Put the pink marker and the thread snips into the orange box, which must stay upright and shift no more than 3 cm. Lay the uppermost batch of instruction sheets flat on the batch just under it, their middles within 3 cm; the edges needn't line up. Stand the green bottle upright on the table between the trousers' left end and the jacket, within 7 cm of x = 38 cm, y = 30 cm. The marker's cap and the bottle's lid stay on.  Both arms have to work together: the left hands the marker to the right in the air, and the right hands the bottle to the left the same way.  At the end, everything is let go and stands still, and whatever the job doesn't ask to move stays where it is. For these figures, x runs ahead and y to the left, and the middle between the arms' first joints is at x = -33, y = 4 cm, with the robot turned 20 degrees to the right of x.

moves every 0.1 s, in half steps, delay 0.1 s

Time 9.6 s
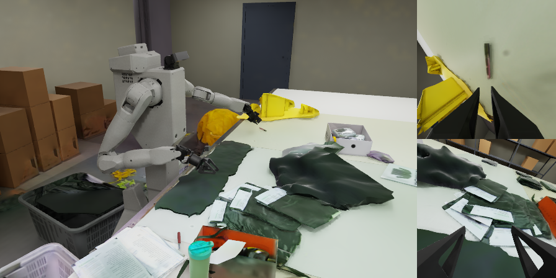C520 R514684624589537473481476405089e362687661 L611706910555573540431567473028e482636856

L540492505514492467540
L542498504513492466536
L544496504513492466524
L546494505513490464511
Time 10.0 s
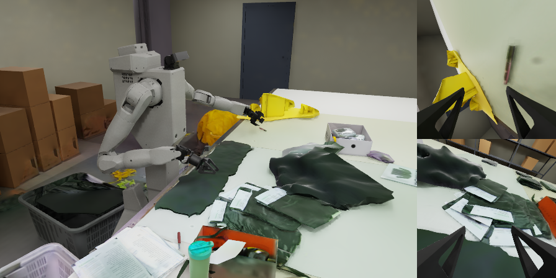C520 R514684624589537473481476405089e362687661 L619703913568554550449583479084e484643852

L544496505510492469500
L532502501506496481500
L530504502503496484500
L527498503504498486500
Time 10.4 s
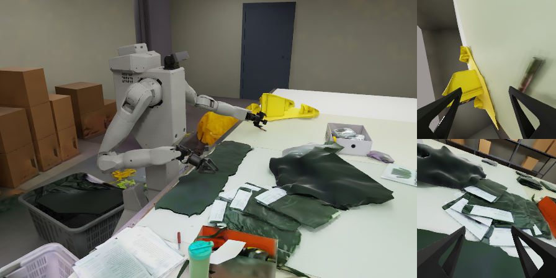C520 R514684624589537473481476405089e362687661 L626703914574538556465592483089e490650844

L525504510501496491500
L522510503
L523514505
L521512505501500496500
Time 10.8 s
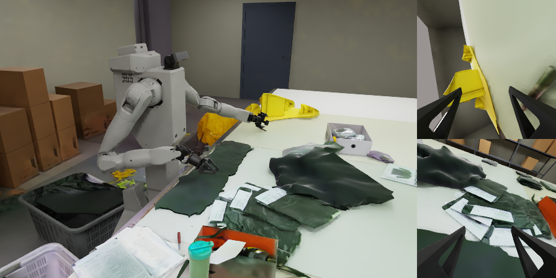C520 R514684624589537473481476405089e362687661 L630704916574533558470594484089e498652838

L520514508
L518510502
L515508501
L515504501
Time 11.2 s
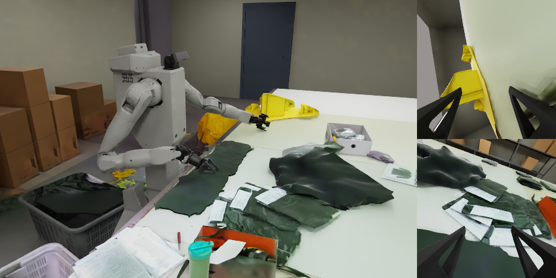C520 R514684624589537473481476405089e362687661 L633707918574532559471594485089e507651831

L508512499
L504520492
L502522489
L498522488
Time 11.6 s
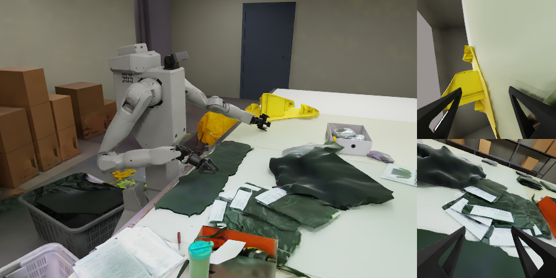C520 R514684624589537473481476405089e362687661 L634707919575529559474595486089e514648826

L492522488e469520515
L486522486498502505500
L477522489498504507500
L471520491500502506500
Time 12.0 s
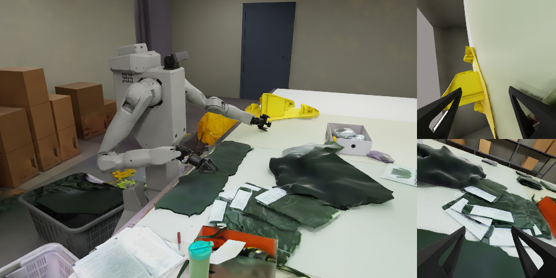C520 R514684624589537473481476405089e362687661 L635707916576529558475596485089e510650828

L464520489
L464518489
L464520487
L461518486
